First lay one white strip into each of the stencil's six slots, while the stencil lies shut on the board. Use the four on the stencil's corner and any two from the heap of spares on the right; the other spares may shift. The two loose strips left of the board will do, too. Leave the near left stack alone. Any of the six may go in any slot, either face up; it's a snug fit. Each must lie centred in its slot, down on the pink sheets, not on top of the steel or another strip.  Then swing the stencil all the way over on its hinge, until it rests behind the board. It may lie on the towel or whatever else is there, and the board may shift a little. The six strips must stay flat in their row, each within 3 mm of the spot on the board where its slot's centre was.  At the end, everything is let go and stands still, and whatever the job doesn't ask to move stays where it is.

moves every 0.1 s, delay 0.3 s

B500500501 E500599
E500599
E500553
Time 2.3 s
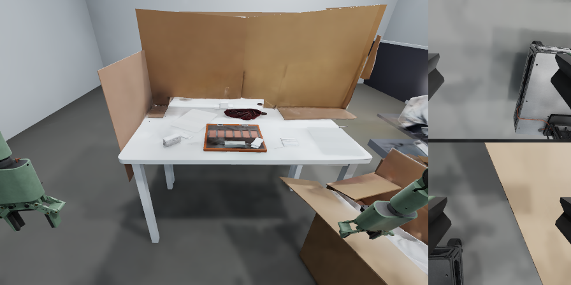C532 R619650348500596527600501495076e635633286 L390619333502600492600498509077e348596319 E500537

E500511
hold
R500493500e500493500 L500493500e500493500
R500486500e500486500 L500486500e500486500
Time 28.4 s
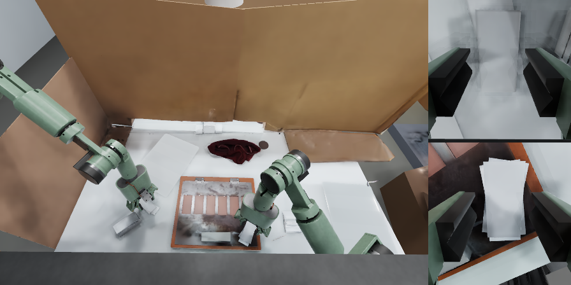C551 R532683304500600500585500448043e582638260 L436690328498600497436496423042e379557347 E500552

hold
R500506499 L500503500
R500512499 L500507500
R501510499e513502507 L500507499
R501507499500499500500e514502511 L499506499
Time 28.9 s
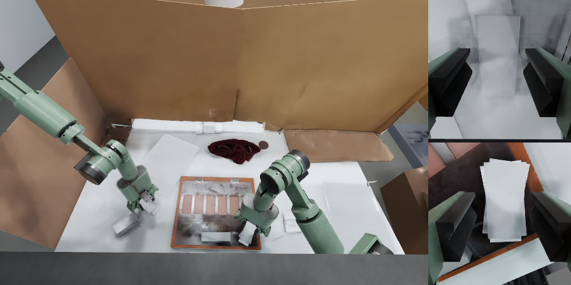C551 R532684303500600500585500447043e582638260 L436690327498600497436496423042e379559347 E500552

R500504500 L500503500
hold
hold
hold
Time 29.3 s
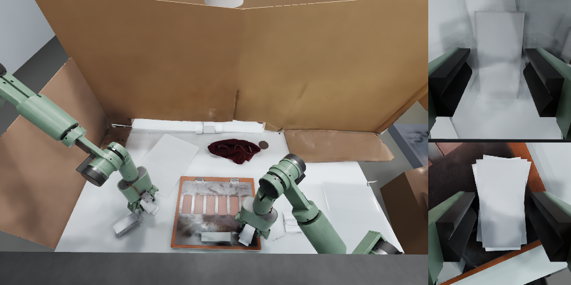C551 R533688303500600500586500448043e586639261 L435693328498600497436497423042e379560346 E500552

R500498500 L500501499
R499498501 L499502498
L499501499
Re504500507
Re504500506
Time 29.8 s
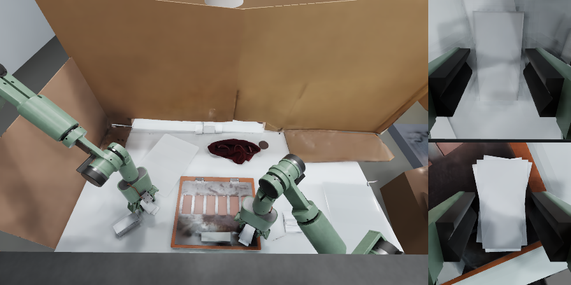C551 R533688303500600500586500448043e586639261 L435693328498600497436496423042e379561346 E500552

hold
hold
hold
hold
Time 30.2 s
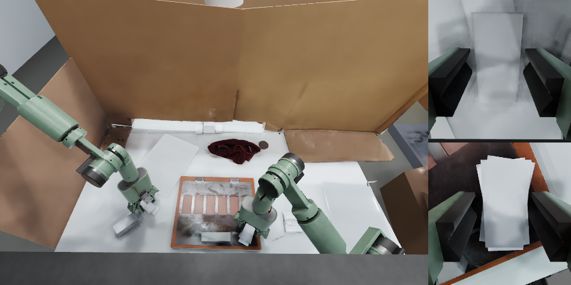C551 R532687303500600500586500448043e587639263 L435694327498600497436496423042e379561346 E500552

R500500500500500500490 L500500500500500500490
R500499500500500500490 L500500500500500500490
R500499500500500500492 L500500499500500500492
hold
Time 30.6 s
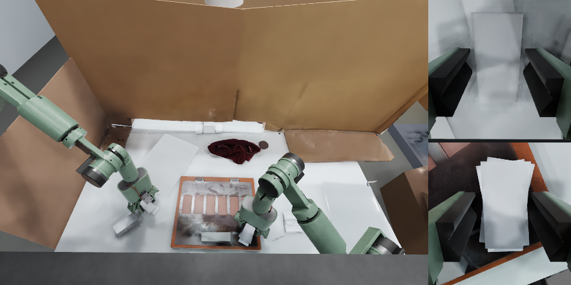C551 R532687303500600500586500448041e587639263 L435694327498600497436496423040e379561346 E500552

hold
hold
R500491500 L499490500
R500482501 L500480500
R504487522502488498500 L510473500499506500500
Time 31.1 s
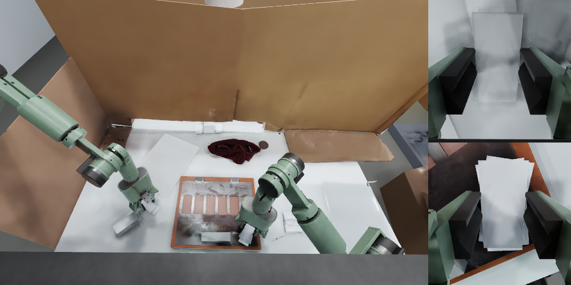C551 R532687303500600500586500448033e587639264 L436693328498600498436497423033e379560347 E500552

R508495542505476496500e515493551 L522469500498512500500
R510499549507475495500e520490553 L539482500497521500500
R509499549506474495500 L552495500495528500500e560491506
R505503537504480496500 L556499500494530500500e564497501
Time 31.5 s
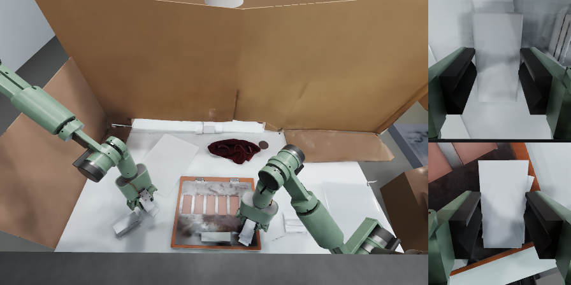C551 R534683311503600503593499464033e588637273 L439684327497600495429495429033e385555348 E500552

R500506526504487498500 L557500496494530500500
R496507511502493499500 L555500497494529500500
R494507500 L554501497494529500500
R496504499 L543503497496521501500
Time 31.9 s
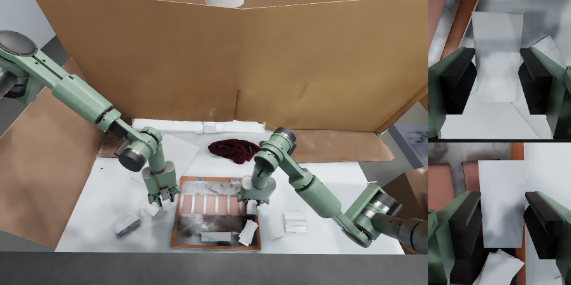C551 R536684327506599512600495492033e593634288 L459683326494599489407491464033e405551349 E500552

L535505499498514500500
L521507499498507500500
L512508500
L505505500
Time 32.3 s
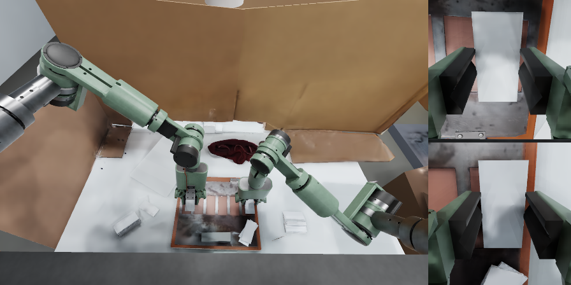C551 R535686328507599512600494496033e594634289 L482684326489598486401489504033e427555344 E500552

hold
hold
hold
R496503498501501500500 L503505500500500498500
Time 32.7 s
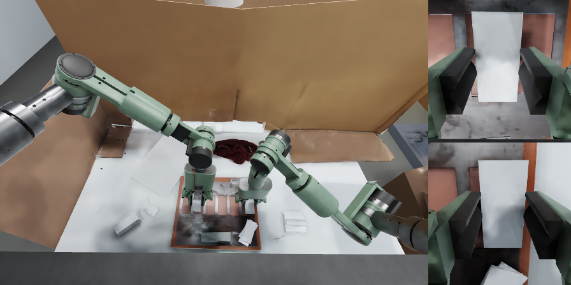C551 R535686328507599512600494496033e593634289 L484686327489598485401489504033e431558342 E500552

R492506496 L506511500500499497500
R492504497 L505507500
R494501498 L504502501
R497500499 L503501500
hold
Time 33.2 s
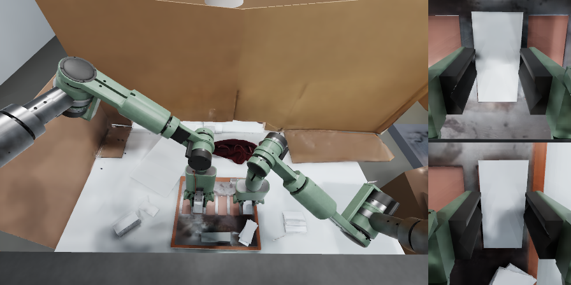C551 R533688327507599513600494496033e592634288 L486688326491598485400492504033e431560342 E500552

hold
hold
hold
R500500499
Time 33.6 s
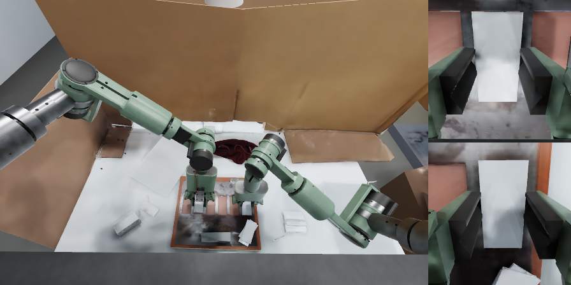C551 R532688327507599514600493495034e591634287 L487689327491598485400491503033e432560342 E500552

R500500498
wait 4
R500499500500500500511 L500499500500500499511
R500499500500500500511 L500499500500500499511
R500498500500500500509 L500498500500500500508
R500497500 L499497501
L500498500
hold
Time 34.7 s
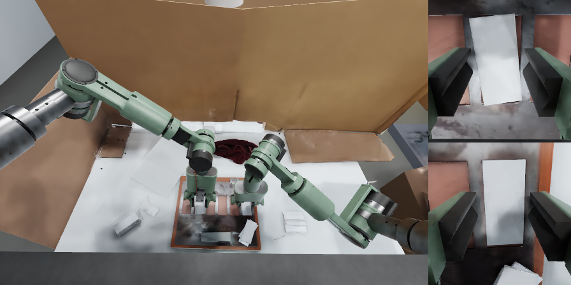C551 R532688326507599514600494495042e591634287 L487689326492598485400492504042e432560342 E500552

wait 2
L500499500503498499500
L500500500505496499500
L501500501507496498500
L500499500508495498500
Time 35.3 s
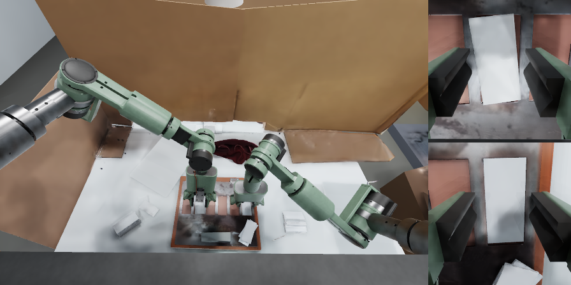C551 R532688326507599513600494495043e591634287 L487688326492599485400492503042e431560342 E500552

L500499500507496498500
L500500501506497498500
L500500501503498499500
hold
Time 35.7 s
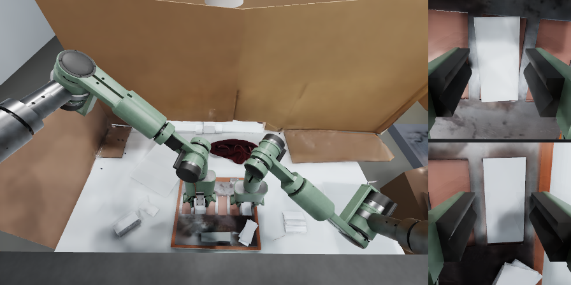C551 R532688326507599513600494495043e591634287 L487688326495600495400495494042e432556343 E500552

hold
hold
L500503500
L500506500
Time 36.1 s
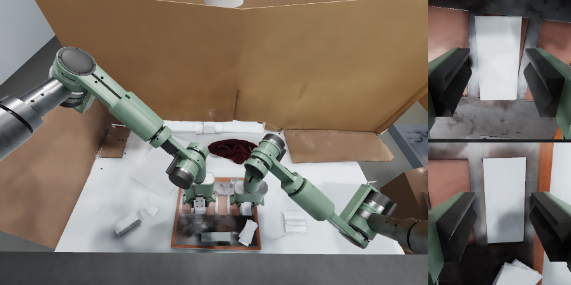C551 R532688326507599513600494495043e591634287 L487688326497600499400496492042e432555343 E500552

L500504499
hold
hold
hold
L499501500500501500500
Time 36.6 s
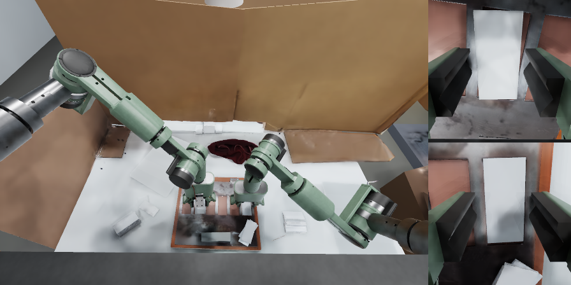C551 R532688326507599513600494495043e591634287 L487689327497600499400497491042e432556342 E500552

L499503500
L500502500
hold
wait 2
L500500500500501500490
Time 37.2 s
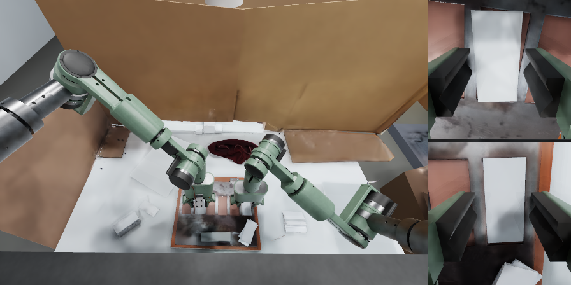C551 R532688326507599513600494495043e591634287 L487690327497600499400497492042e432556342 E500552

L500500500500501500490
L500500500500500500492
hold
hold
hold
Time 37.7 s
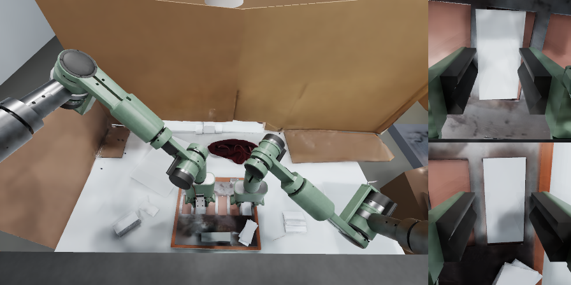C551 R532688326507599513600494495043e591634287 L488690327498600499400498493032e432556342 E500552

hold
L499487500
L498475499
L488482498491505504500
L480492499483511507500
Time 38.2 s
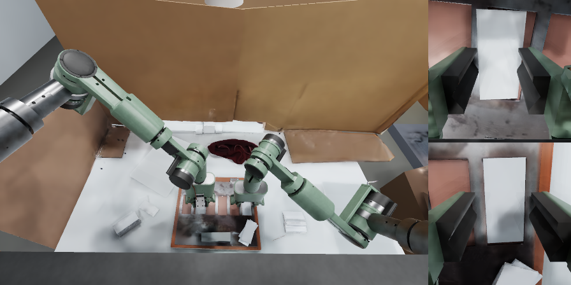C551 R532688326507599513600494495043e591634287 L487689326497600499400497493032e432555343 E500552

L493502501489504505500
L506509503498499502500
L506506501
L501502499
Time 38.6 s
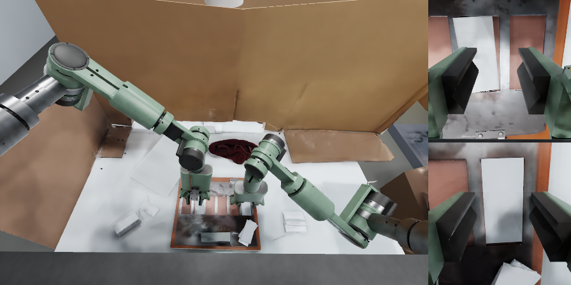C551 R532688326507599513600494495043e591634287 L482684327490599486401490504032e430554344 E500552

hold
hold
L501505499499502500500
L503510497498503499500
